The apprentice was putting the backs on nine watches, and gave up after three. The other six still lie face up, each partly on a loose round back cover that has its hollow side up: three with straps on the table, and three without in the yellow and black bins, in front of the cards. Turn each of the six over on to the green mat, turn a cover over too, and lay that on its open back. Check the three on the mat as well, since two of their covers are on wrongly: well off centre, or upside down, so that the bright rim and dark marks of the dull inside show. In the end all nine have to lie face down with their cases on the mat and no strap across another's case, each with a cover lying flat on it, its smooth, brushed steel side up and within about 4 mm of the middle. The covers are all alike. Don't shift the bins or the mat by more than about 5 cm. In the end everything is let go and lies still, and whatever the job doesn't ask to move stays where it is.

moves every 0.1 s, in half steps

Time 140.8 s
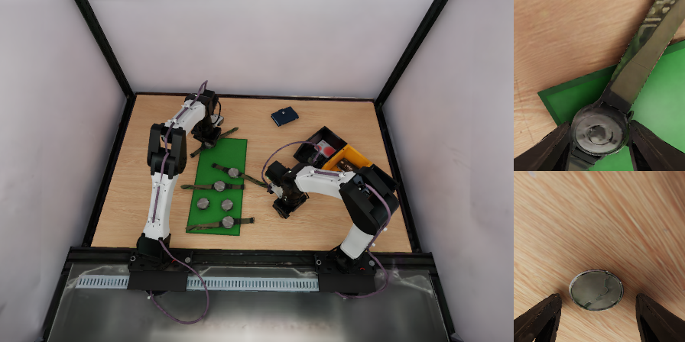C560 R536741348502600497573500568058 L458739419502600507592500462043

R490504509 L500508500
R490504509 L500508500
R490504509 L501506498
R490504509 L501504498
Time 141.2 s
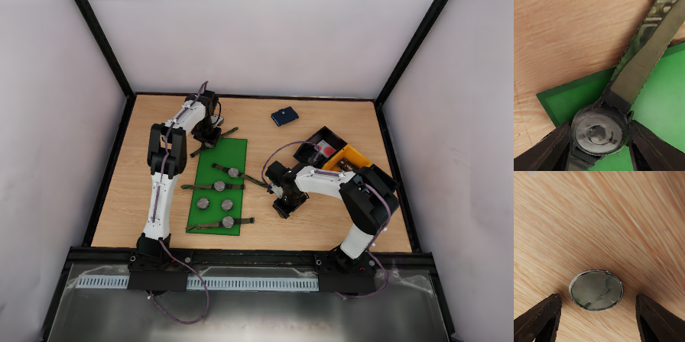C560 R536741348502600497573500568058 L458740419502600507592500462043

R490504509 L501504498
R490504509
R490504509
R490504509
R490504509
R490504509 L501504498500500500518
R490504509 L501504498500500500518
R490504509 L501502498500500500515
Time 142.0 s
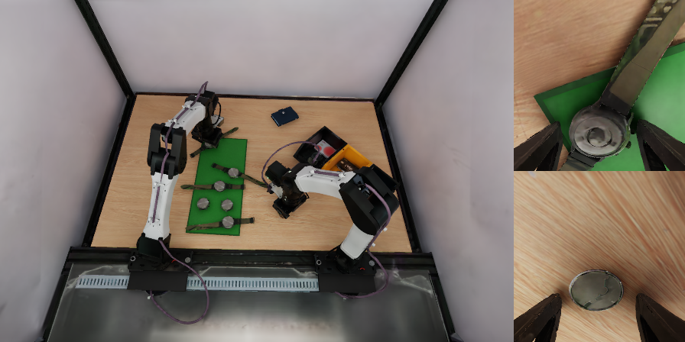C560 R536741348502600497573500568058 L459740419503600507592500462059

R490504509
R490504509
R490504509
R491502507 L498498499
R493498506 L498496499
R493488506 L498490499
R494478504 L498482499
R493468506 L496470498
R491458507 L496458498
R486456512505500504500 L497446497
R482456516506502507500 L499432497
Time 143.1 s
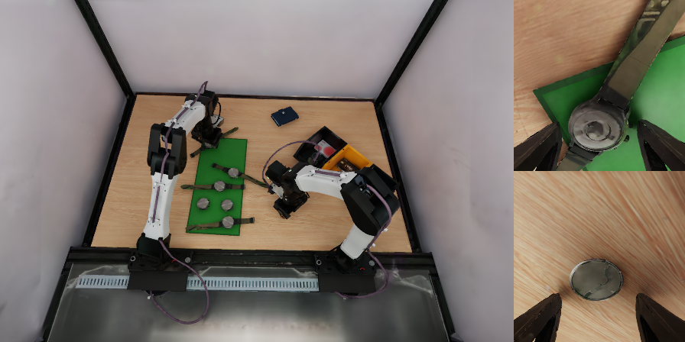C560 R536740347504600496573500568058 L459739418503600505592500462059

R481462518508502508500 L499432502
R483468515508502508500 L499436502
R486472513508502508500 L497446501
R483472515508500508500 L498454499
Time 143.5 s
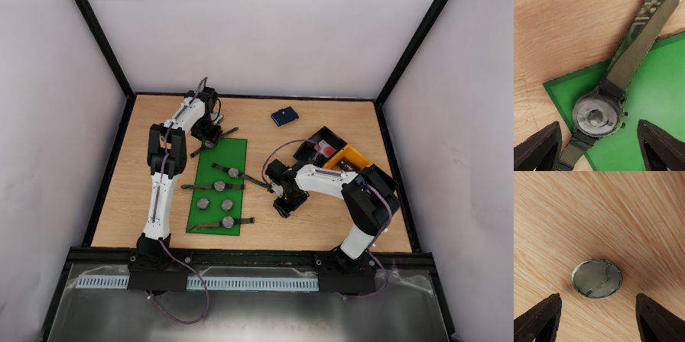C560 R536739347504600496573500568058 L459736418502600505592500462059

R483472515508502508500 L497458501
R485472515508502508500 L499460502
R486476513508500508500 L500460504
R489484511505500504500 L500458504
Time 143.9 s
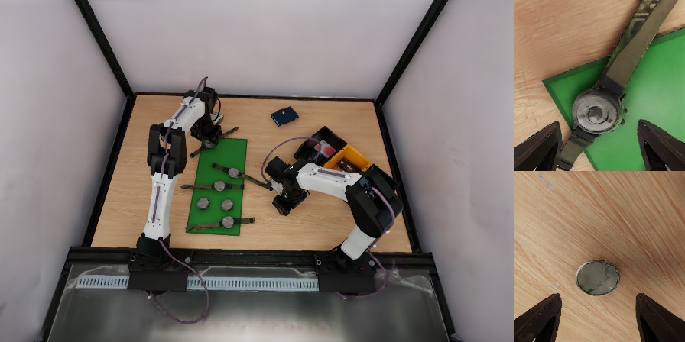C560 R535736349501600499573500568058 L458735418502600504593499462059

R497494503 L500462506
L498468504
R501504498 L499478502
R501506498 L499480502
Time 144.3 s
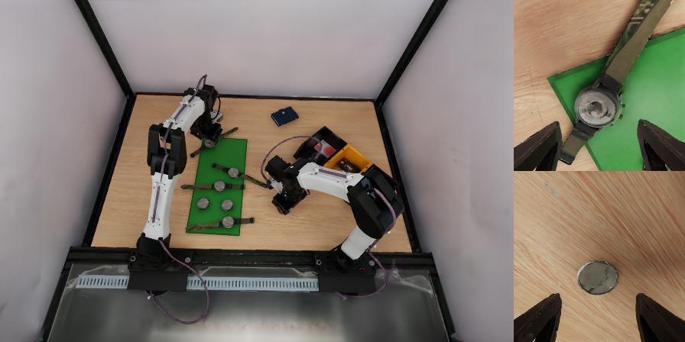C560 R534735349500600499573500568058 L459733418502600504593499462059

R501506498 L498482504
R500504500 L500482506
R500504500 L500488504
R500504500 L501496503
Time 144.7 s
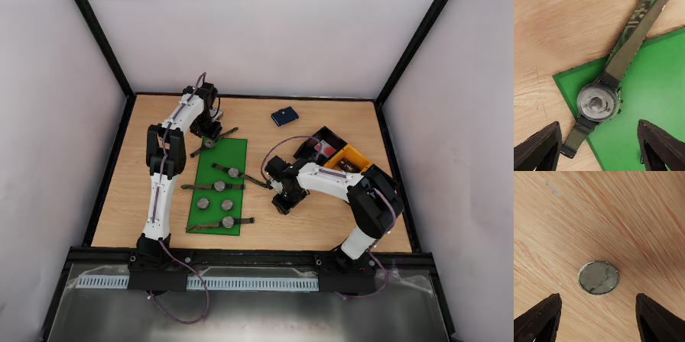C560 R534735349501600499573500568058 L459730418503600506592500462059

R502504501 L499504502
L499508502
L499508502
L500508500
L500508500
L500506500
L500506500
L500506500
L500506500
L500506500
